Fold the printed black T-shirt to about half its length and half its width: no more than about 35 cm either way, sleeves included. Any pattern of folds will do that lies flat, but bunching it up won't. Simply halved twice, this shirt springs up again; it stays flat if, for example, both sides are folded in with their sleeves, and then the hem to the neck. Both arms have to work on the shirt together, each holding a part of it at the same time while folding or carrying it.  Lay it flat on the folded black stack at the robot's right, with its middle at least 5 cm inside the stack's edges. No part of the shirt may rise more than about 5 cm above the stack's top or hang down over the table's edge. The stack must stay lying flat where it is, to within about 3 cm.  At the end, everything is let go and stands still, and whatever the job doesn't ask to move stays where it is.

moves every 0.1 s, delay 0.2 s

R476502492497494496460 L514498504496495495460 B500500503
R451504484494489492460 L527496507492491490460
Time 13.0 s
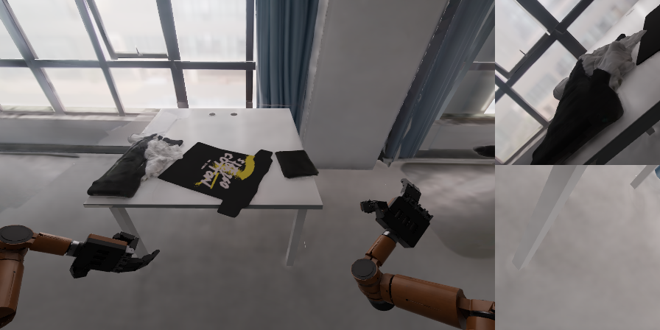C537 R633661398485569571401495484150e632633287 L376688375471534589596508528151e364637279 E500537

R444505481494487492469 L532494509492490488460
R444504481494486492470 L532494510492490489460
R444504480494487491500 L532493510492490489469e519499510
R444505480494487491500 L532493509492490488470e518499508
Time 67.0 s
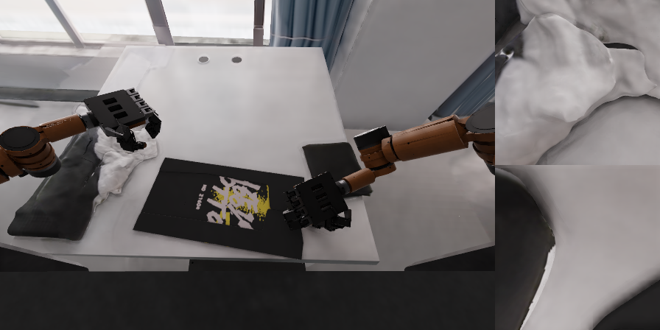C558 R542684308493599507598508481031e637591330 L407650371493599492518509598046e310598288 E500558

R500501500500500500495
R500502500500500500495
R500503500500500500493
R500503500500500500495
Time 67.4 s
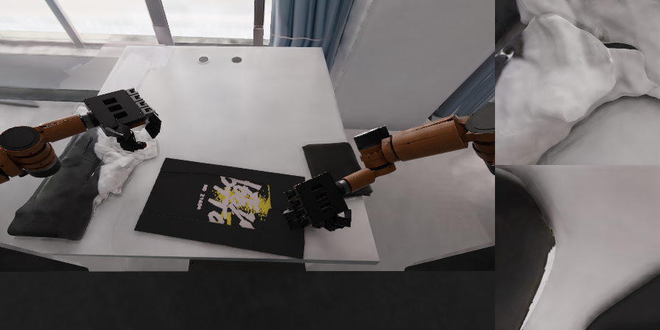C558 R542684308493599507598508481025e636591330 L407650371493599492518509598046e310598288 E500558

R500504501500500500493
R500504501500500500495
R500503501500500500495
R500502501500500500495
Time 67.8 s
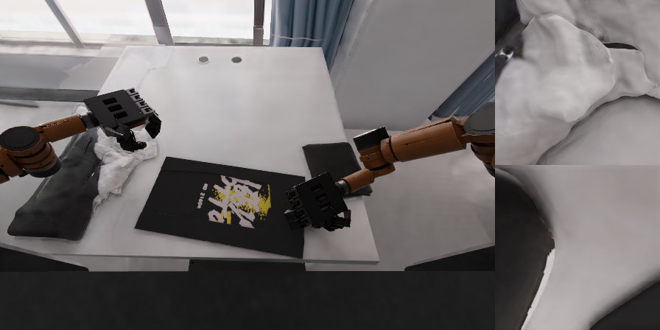C558 R542685308493600507598508480013e636591330 L407650371493599492518509598046e310598288 E500558

R501499500500500500495
R500500500 B500500500
R500500500
hold
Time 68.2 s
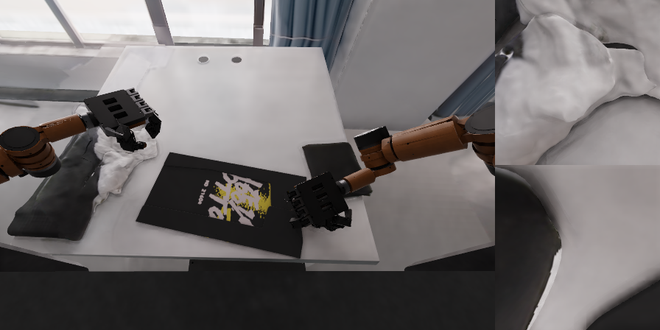C558 R543684308493600507598508481000e636591330 L407650371493599492518509598046e310598288 E500558

hold
R500500500500500500507
hold
hold
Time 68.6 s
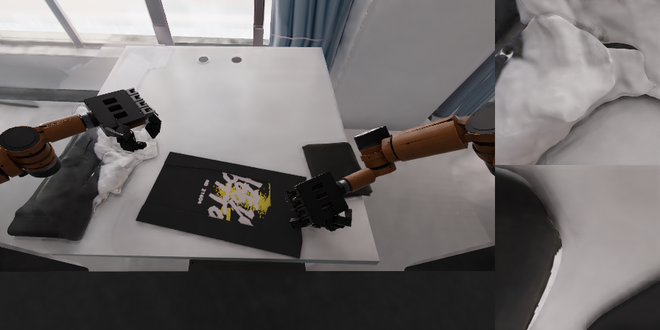C558 R542685308493600507598508481000e637591330 L407650371493599492518509598046e310598288 E500558

hold
hold
hold
R500483500500500500490
R500466500
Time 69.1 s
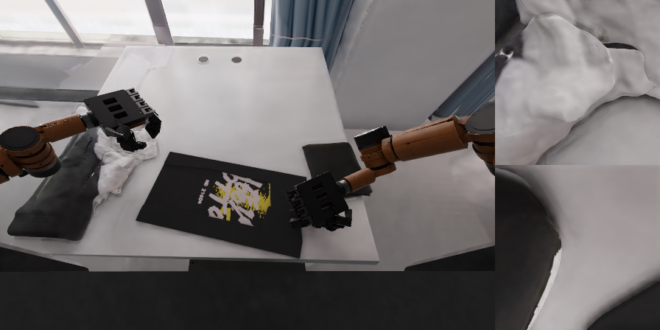C558 R542685308493600507598508481000e638589331 L407650371493599492518509598046e310598288 E500558

R500460501
R500459501
R500476501
R500494501
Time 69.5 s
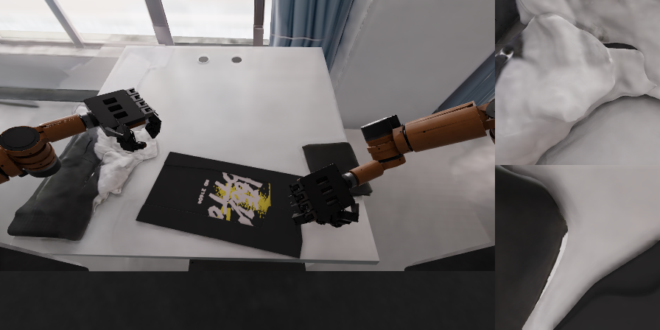C558 R543669308493600506598508480000e642582333 L407650371493599492518509598046e310598288 E500558

hold
hold
R505515504500500500540
R509530508500500500540
R510534507500500500518
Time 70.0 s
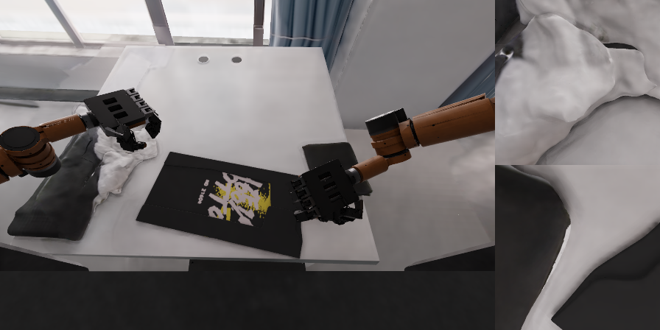C558 R543669309493599507598509481024e643581333 L407650371493599492518509598046e310598288 E500558

R510533506
R506523503
R501513500
R500505500
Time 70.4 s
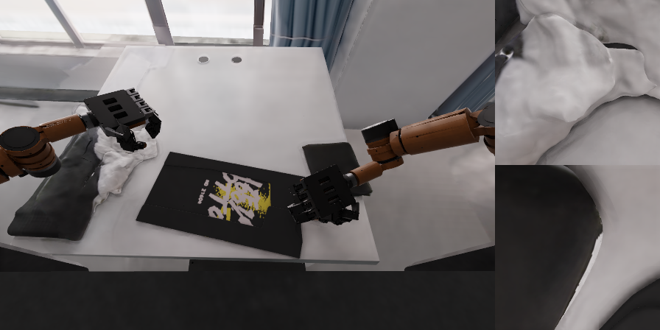C558 R547682312493599507598509481042e640587331 L407650371493599492518509598046e310598288 E500558

hold
hold
hold
hold
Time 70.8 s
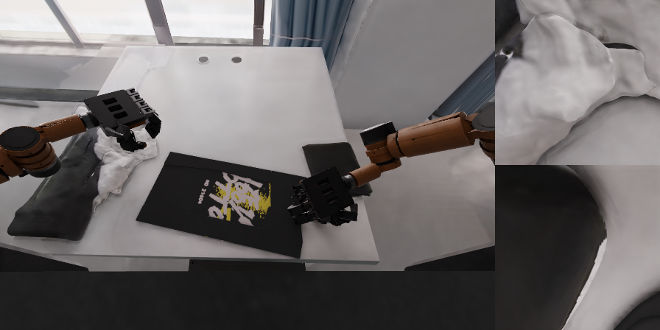C558 R547683312493599507598509481041e639589330 L407650371493599492518509598046e310598288 E500558

R498501499500500500495
R496502497500500500495
R493503496500500500493
R490503495500500500493
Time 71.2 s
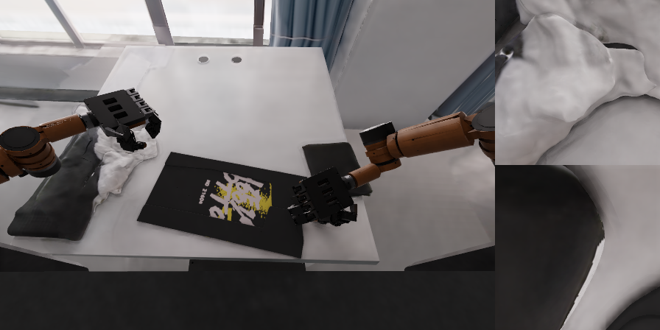C558 R546683311493599507598509481035e638589330 L407650371493599492518509598046e310598288 E500558

R490503494500500500493
R491502494500500500493
R493502494500500500493
R494503495500500501493
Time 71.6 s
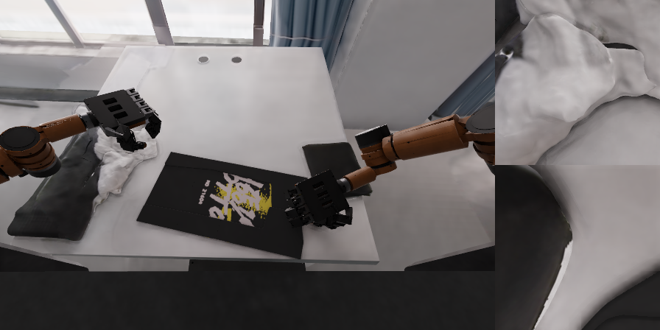C558 R542685309493599507598508480021e636591330 L407650371493599492518509598046e310598288 E500558

R496502497500500500493
R500500500500500500495
R500500500500500500495
R498503501
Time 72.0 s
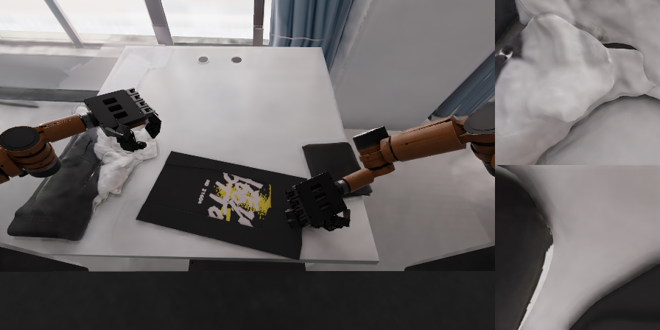C558 R542684308493600507598508481005e636591330 L407650371493599492518509598046e310598288 E500558

R498501499
hold
hold
hold
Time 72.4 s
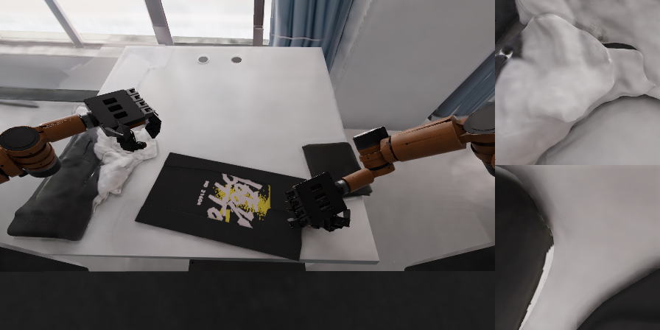C558 R541685308493599507598508480002e636591330 L407650371493599492518509598046e310598288 E500558

hold
hold
hold
R500492500
R500485500
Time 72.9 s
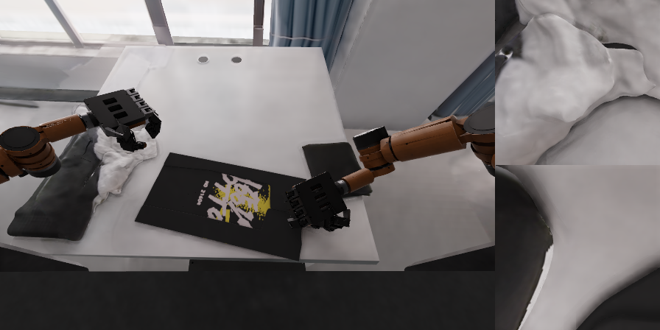C558 R541685308493599507598508480002e636590330 L407650371493599492518509598046e310598288 E500558

R501482501
R501481501
R500490501
R500498501
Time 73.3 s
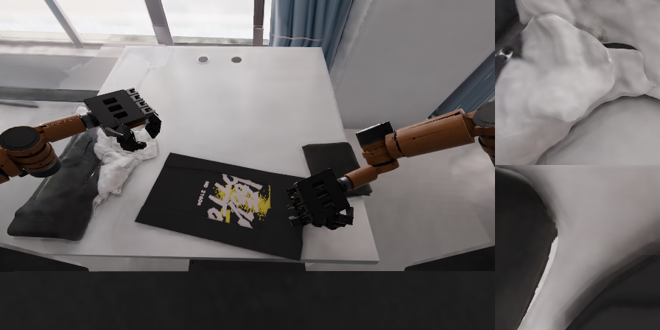C558 R541677308493600507598508480002e639587332 L407650371493599492518509598046e310598288 E500558

hold
hold
hold
hold
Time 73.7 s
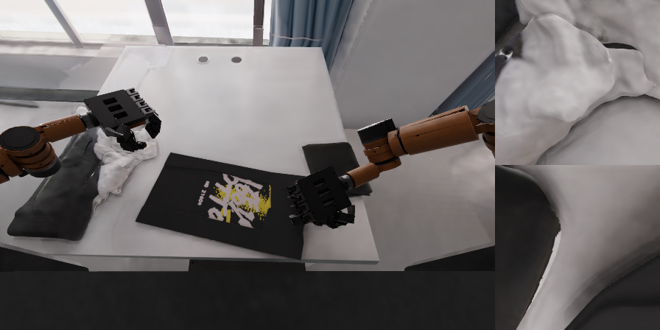C558 R541677308493599507598508480002e640584332 L407650371493599492518509598046e310598288 E500558

R501486504
R502472508
R504470517501501501500
R506472523501503502500
R508476530501504502500
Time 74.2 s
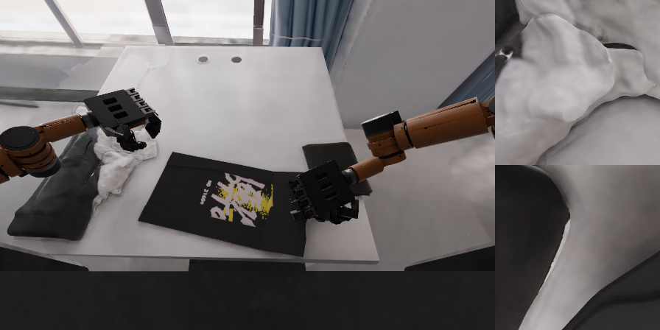C558 R542668312493599507598509480002e644579333 L407650371493599492518509598046e310598288 E500558

R509479535501505503500
R509480537501506503500e520496493
R510480537501506503500e518496493
R509480537501506503500
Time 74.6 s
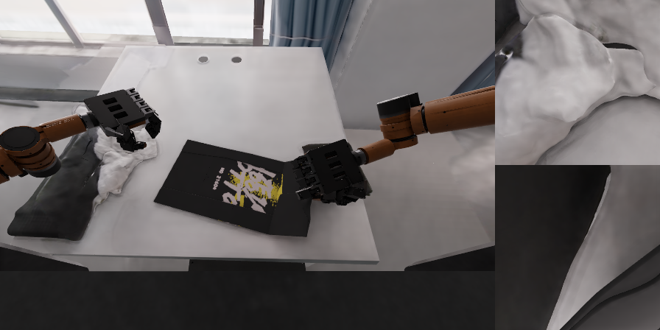C558 R546658325490599508595512473002e650574332 L407650371493599492518509598046e310598288 E500558

R509480537501506503500
R510480537502506503500
R510480536501506503500
R513478534501506503500
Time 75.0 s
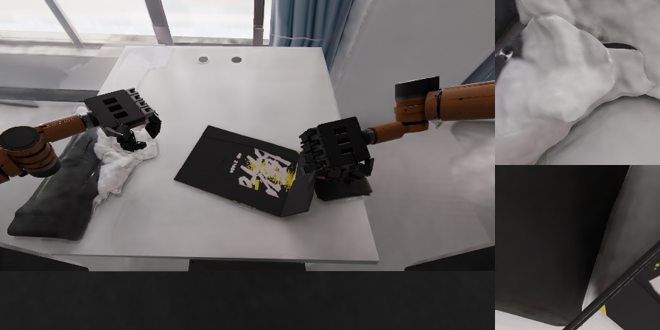C558 R550649341486598511592517465002e656571330 L407650371493599492518509598046e310598288 E500558

R516477532502506503500
R525474522502506503500
R532472512501505503500
R537474499501504503500
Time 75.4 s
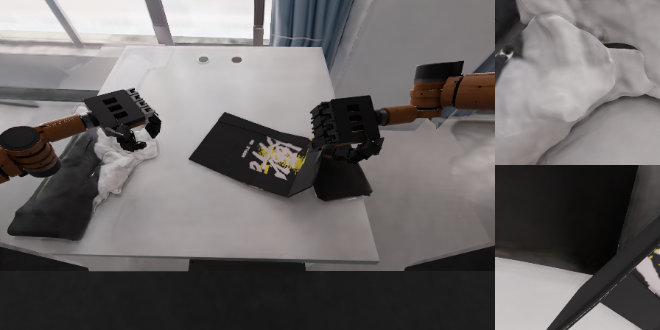C558 R557639353482597514588522458002e664569326 L407650371493599492518509598046e310598288 E500558

R540476488501503502500e540491466
R541477483501503501500e539492461
R540478482501503502500
R540479481501503502500
